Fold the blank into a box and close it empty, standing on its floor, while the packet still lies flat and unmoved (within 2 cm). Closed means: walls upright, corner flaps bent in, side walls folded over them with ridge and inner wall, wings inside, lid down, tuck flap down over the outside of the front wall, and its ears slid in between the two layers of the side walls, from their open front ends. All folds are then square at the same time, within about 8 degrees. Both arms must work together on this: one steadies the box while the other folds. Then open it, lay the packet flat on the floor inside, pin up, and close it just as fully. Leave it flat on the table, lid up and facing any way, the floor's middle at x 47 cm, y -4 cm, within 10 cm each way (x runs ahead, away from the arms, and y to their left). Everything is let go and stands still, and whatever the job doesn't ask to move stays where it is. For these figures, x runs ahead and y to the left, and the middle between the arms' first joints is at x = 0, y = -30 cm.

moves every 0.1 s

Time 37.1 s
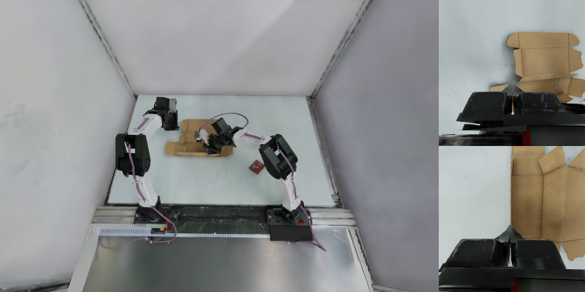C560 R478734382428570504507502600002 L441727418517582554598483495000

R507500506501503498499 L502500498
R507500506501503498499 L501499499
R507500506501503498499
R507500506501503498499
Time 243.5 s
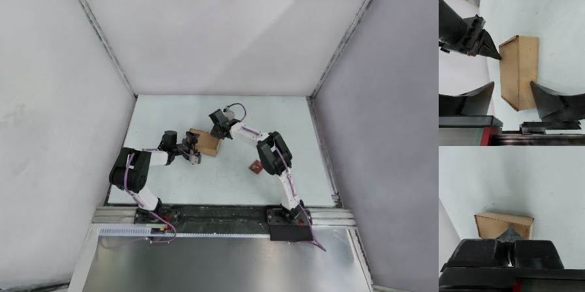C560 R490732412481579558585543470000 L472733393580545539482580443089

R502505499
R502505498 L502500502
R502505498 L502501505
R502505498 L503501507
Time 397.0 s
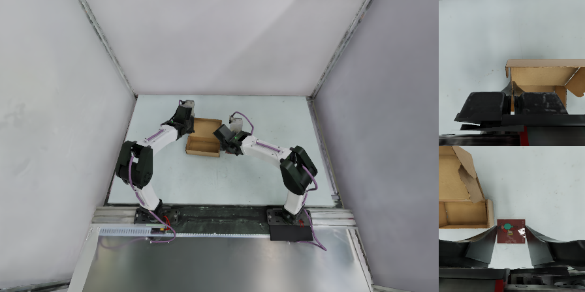C560 R516720386512575566599499483068 L459720416506567574599502490002

L499501498
L500501498
L501501498
L502501498499501500504
L502501498
L501501498
L501501498
L501501498
L501501498
L500501498
L500501498
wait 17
L500501499500500500522
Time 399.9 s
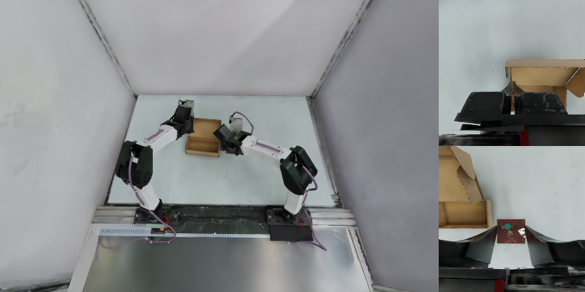C560 R516720386512575566599499483068 L459720416506568573599502490003

L500501499500500500522
L500500501501500500518
L500497505503499499500
L501496506503499499500
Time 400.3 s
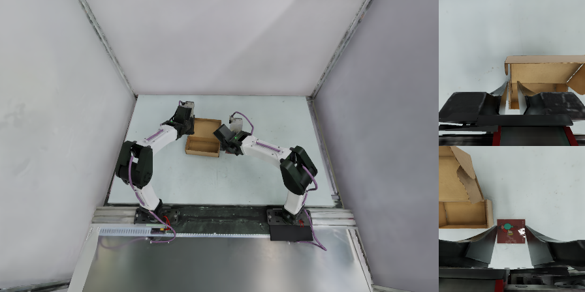C560 R516720386512575566599499483068 L459721414506570571599502489023

L501496506503499499500
L501496505503499499500
L501496505503499499500
L501497504
L500498503
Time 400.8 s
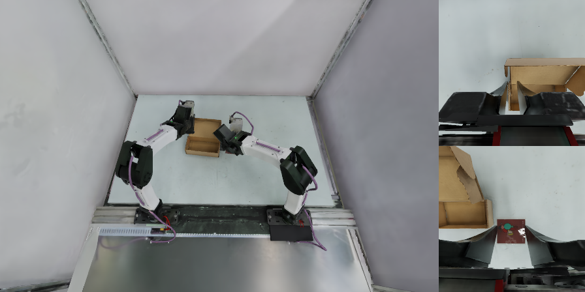C560 R516720386512575566599499483068 L459720416507568573599502489023

hold
hold
hold
hold
L497496489499499501500
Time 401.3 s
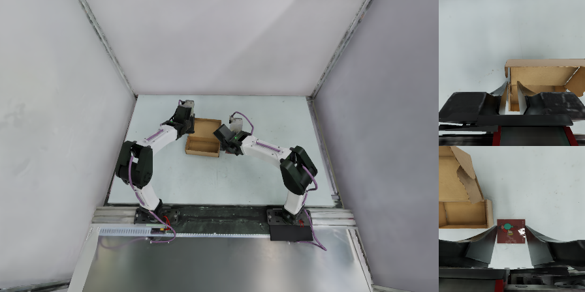C560 R516720386512575566599499483068 L459720416507568573599502489023

L496491480497499501500
L505485470496504497500
L515477465495508493500
R502500499 L503478473491511480478
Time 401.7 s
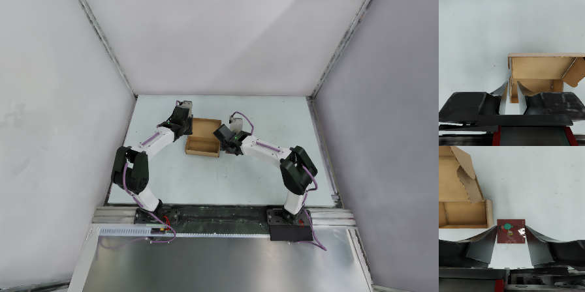C560 R516720386512575566599499483068 L459715411509568573599500488019

R504501498500501499500 L489484482486513469478
R488502501 L470489494483510461486
R472504504499501498500 L457487502482507458500
R457504507 L479490514482511453500
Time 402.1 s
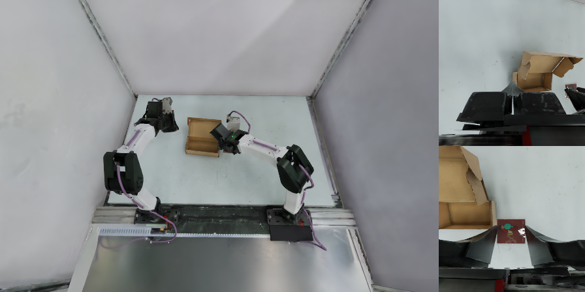C560 R510720388511575566599499484068 L443711411531569566594467491000

R452507507498501497500 L500501524480515449500
R455506506498501496500 L508516534479516449500
R458504507499502496500 L507521539480515450500
R465506511499502496500 L517521534484514455500
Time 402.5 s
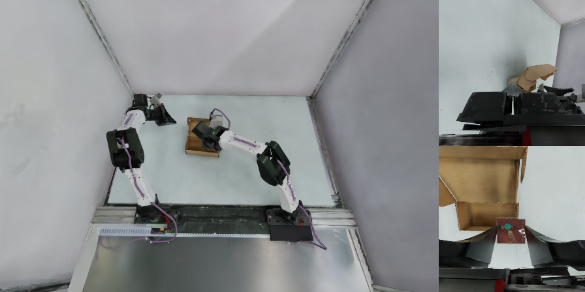C560 R491721392509575565599500487068 L439719426563559551571430494000

R472510512499502495500 L527518528488513460500
R473511518500502496500 L537524519489513467500
R470510523501502498500 L540530519490513472500
R481506515501502498500 L532519513494511479500
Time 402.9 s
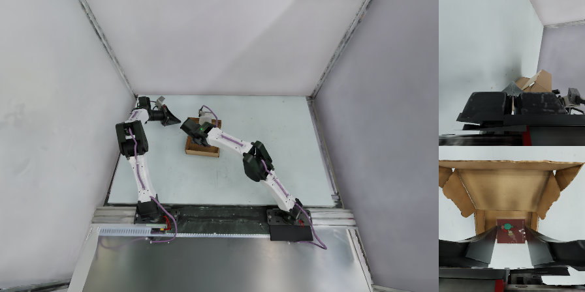C560 R480724399508575566599501487068 L442729434578547542552414499000

R494504505500502497500 L524506505497508485500
R508503495499502496500 L515491497499506489500
R507498496500502497500 L510482498501505491500
R505497497501502498500 L509484498501505492500
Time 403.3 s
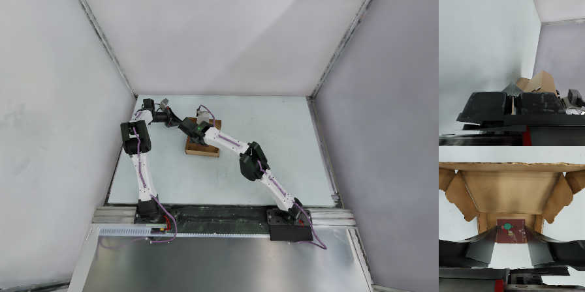C560 R477725401508575565599501487068 L446734436582542538545411500000

R505497497501502498500 L508485498501504493500
R504498498 L508489497500504494500
R503497498 L507495495498503495500
R502498499 L505498496498502497500
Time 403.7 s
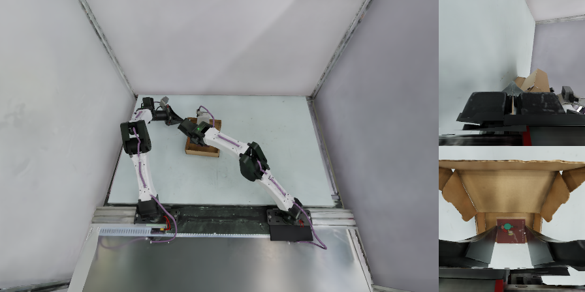C560 R478725400511575566599499485068 L448730436586537536541409497000

R502498499 L504501497
R501498500 L502503498
R501498499 L500504499
R501498499 L499504499
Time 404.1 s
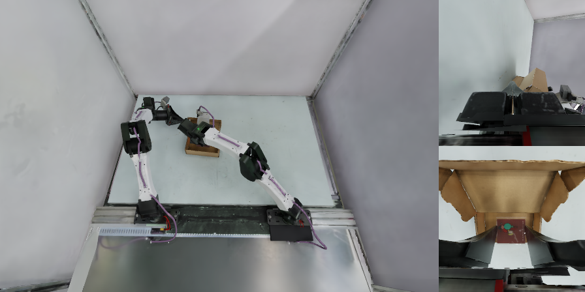C560 R478726400511574566599498485068 L449729435586536535539408497000

R501498499 L499504500
R500496500 L499504500
R499494501 L499504500
R498494501 L499503500
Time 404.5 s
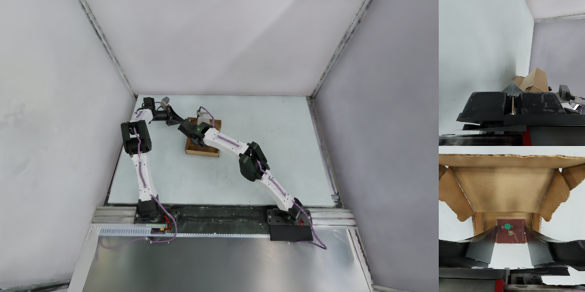C560 R479726400512575565599497485068 L449730435587536535539408498000

R499494501 L499502500
R499494501 L499502500
R499495501 L499502500
R499497501 L499502500
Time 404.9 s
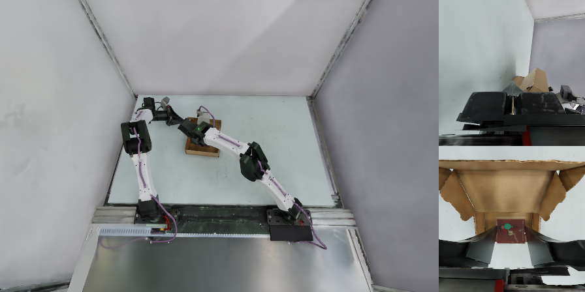C560 R478725400511574566599499485068 L449730435587536535539408498000

L499502500
R499502501 L499502500
R499502501
R499502501 L499502500
R494516503501500502500 L499502500
R491527506503501504500
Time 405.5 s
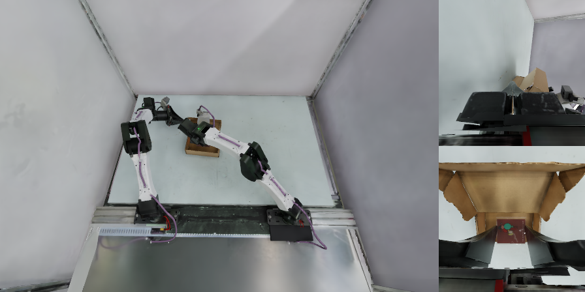C560 R478724400511574566599499485068 L449730435587536535539408498000

R490529505503501504500 L499502500
R494529504502501503500
R494523504502501503500
R497524502501500501500
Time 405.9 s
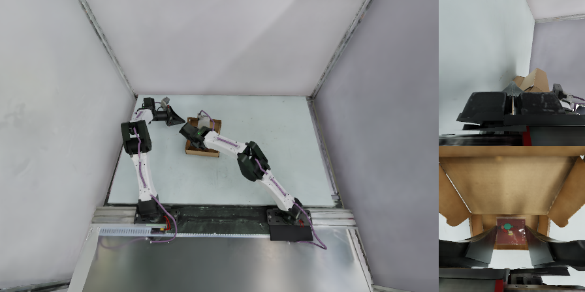C560 R477733401510574567599501485068 L449730435586537535540408498000

R499522500
R499520500499500500500
R500519499
R501518499499500499500
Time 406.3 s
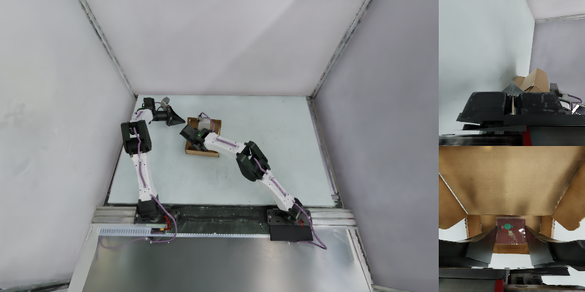C560 R477736401509573567599502485068 L449730435586537535540408498000

R502521498
R502519498
R502519497498500498500
R503520497498500497500
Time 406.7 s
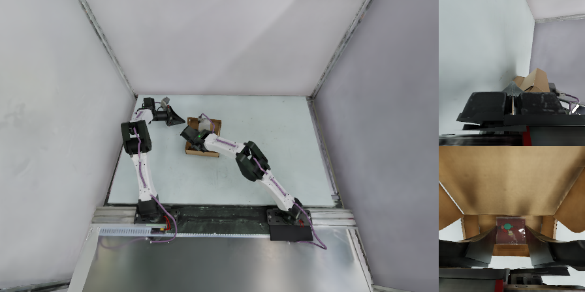C560 R477738401509573567599502485068 L449730435586537535540408498000

R504519497498500497500
R504519497498500497500
R503518497498500497500
R503517497498501497500
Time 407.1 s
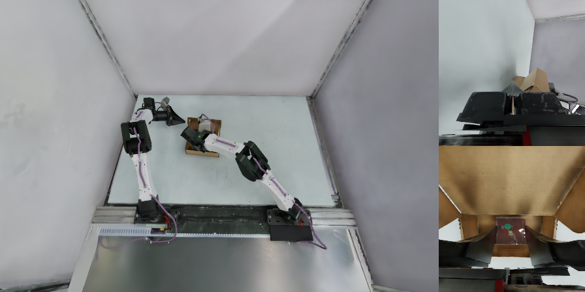C560 R478739401510573567599501485068 L449730435586537535540408498000

R502516497498500497500
R502516498498500497500
R502516497498500497500
R502514498
R501508498
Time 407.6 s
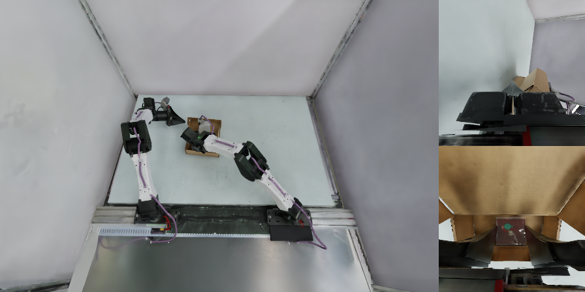C560 R478742400511574566599499485068 L449730435586537535540408498000

R501504499
R501504499
R501504499
R501503499
R501504499
R501503499
R500503499
R501503499
R500503499
R500503499
R500503499
R500502499499500500514
R501501499499500500512
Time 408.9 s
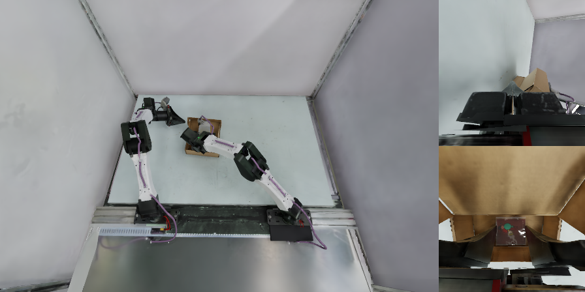C560 R478742400512574567599499484075 L449730435586537535540408498000

R501500499499500500509
R500498499
R500497499
R500497499
R500498499
R500498499
R500498499
R500498499
R500498499
R500498499
R500498499
R500498499
R500498499
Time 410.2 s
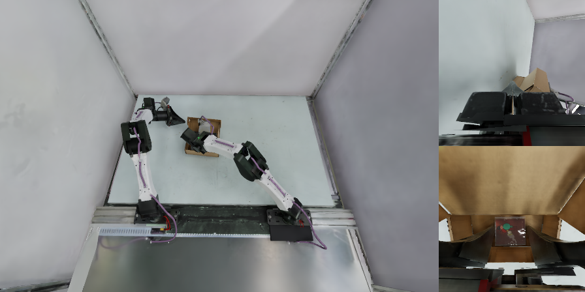C560 R478742400512574566599499484080 L449730435586537535540408498000

R500498499
R500498499
R500498499
R499498499
R499497499
R499498500
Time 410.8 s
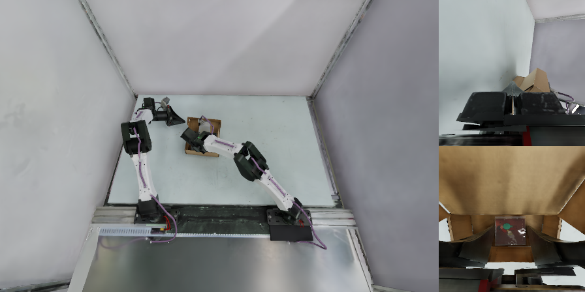C560 R478742400511574566599499484080 L449730435586537535540408498000

R499498500
R500498500
R500498500
R500498500
R500498500
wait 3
R506488496498500497500
R512478492496501494500
R501452502503501500500
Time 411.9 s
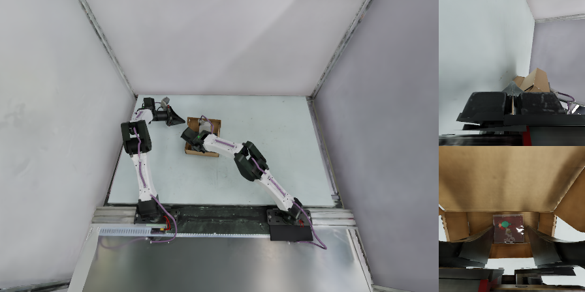C560 R480741398514577563599494485080 L449730435586537535540408498000

R485430517511501507500
R497431513520501510465
R516439503525501509465
R536461493524502503462
